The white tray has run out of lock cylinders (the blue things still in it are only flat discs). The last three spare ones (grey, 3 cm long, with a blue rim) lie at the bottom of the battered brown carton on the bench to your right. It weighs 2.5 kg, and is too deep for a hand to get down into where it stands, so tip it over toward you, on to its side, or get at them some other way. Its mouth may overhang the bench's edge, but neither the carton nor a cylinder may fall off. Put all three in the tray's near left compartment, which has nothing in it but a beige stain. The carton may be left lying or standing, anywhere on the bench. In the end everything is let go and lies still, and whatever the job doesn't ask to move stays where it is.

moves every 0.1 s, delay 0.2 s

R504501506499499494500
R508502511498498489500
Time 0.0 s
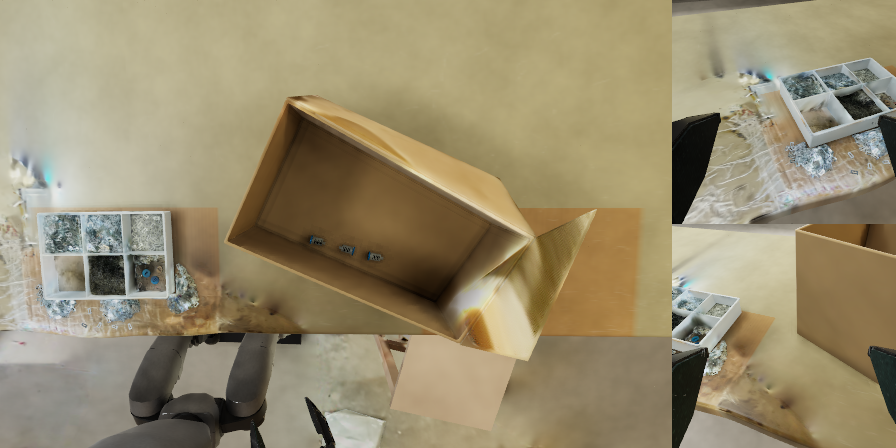C597 R470677161460527588592507539082e479691094 L335681162535528589593498464082e328695093

R517504523497496477500
R524506531496494469500
R529507537495494462500
R531507537495494461500
R531506537495493460500
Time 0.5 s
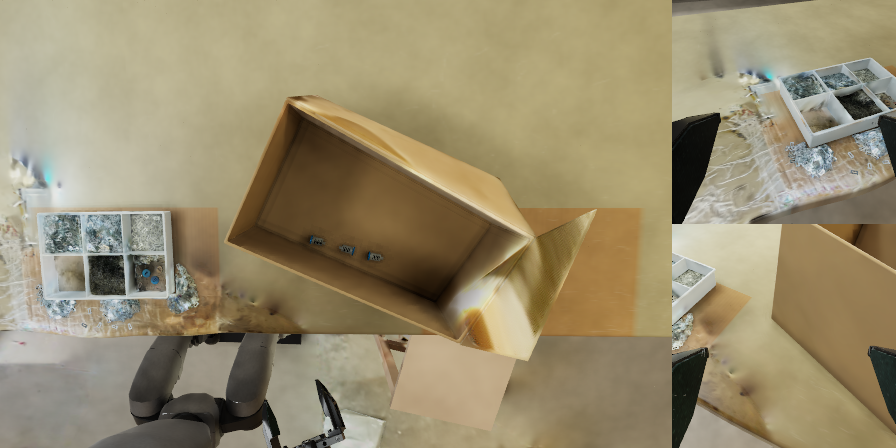C597 R476678169465542584588485545082e481684099 L335681162535528589593498464082e328695093

R532505537496493460500
R532504537496493460500
R532503536496493460500
R531502534496493462500
R530502533496493464500
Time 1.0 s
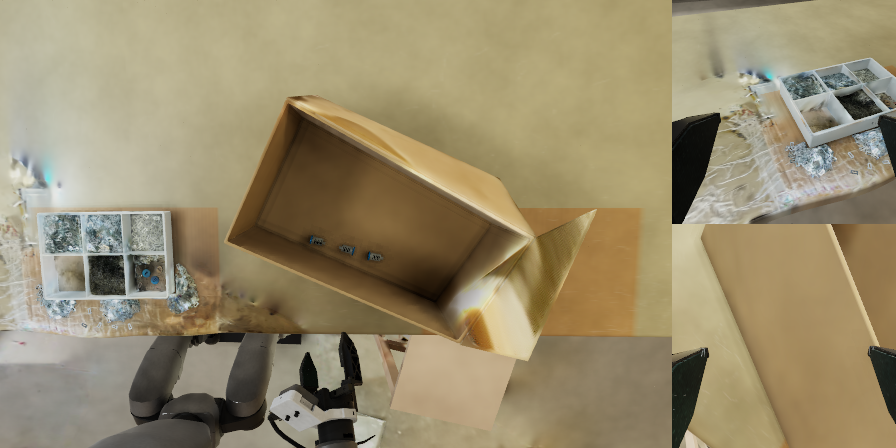C597 R488683186487564575561445557082e482674112 L335681162535528589593498464082e328695093

R523500524498495473500
R517498517500497480500
R510496507501499490500
R503495504501499496500
R501495501
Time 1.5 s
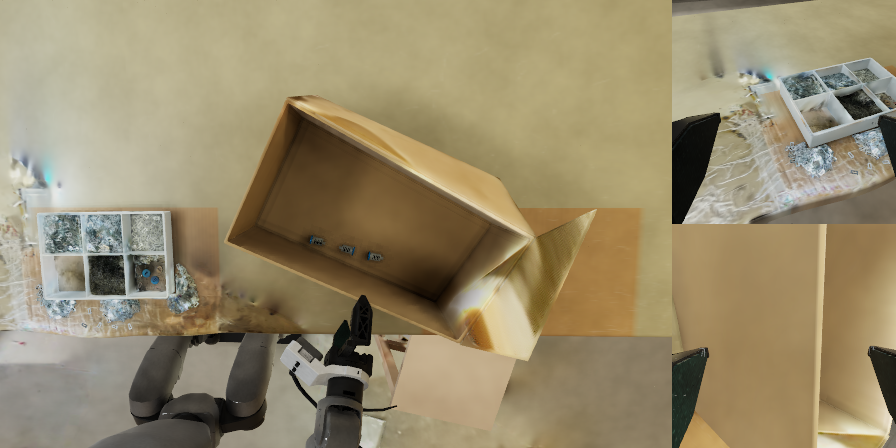C597 R498685197510570570529430565082e480670124 L335681162535528589593498464082e328695093

R499495501
R498496501
R498496501
R499496501
R499496501
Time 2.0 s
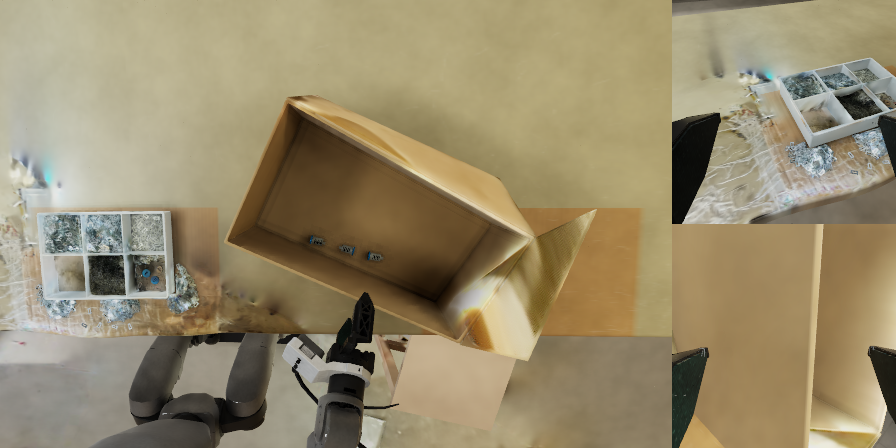C597 R499685198512570570527430566082e479670124 L335681162535528589593498464082e328695093

R499497500
R499498500
hold
hold
hold
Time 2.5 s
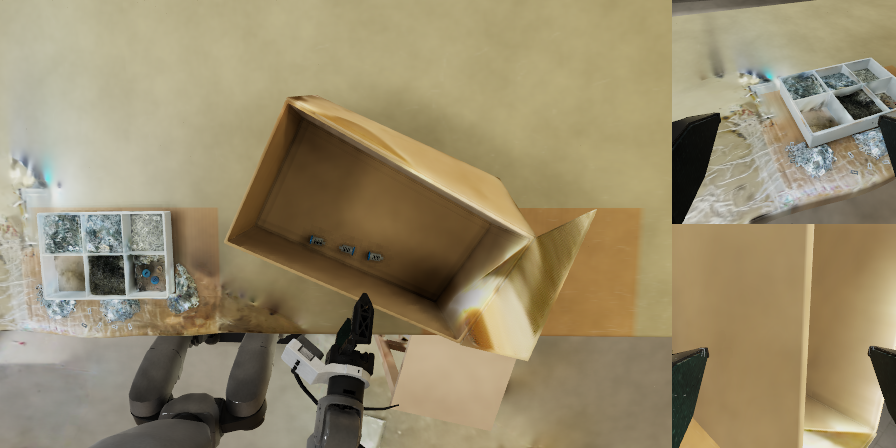C597 R499684198511569571527429565082e479670125 L335681162535528589593498464082e328695093

R501512509
R502524519
R503526519
R503522515
R503521511
R502516508501501500476
R501507504501501500476
